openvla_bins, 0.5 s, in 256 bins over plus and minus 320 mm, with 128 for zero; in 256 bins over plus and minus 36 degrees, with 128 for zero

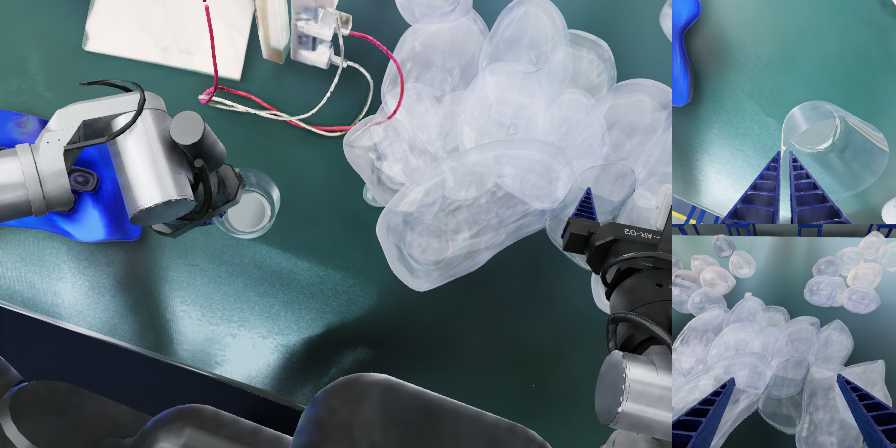R 335 -24 907, 15 -67 72, 98 18 -3, 103. L -160 -10 1072, 8 16 98, 87 -49 1, 10. Camera 1108, 0 -20 -98

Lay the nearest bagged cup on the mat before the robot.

117 129 132 69 107 166 255 127 126 118 128 128 128 80
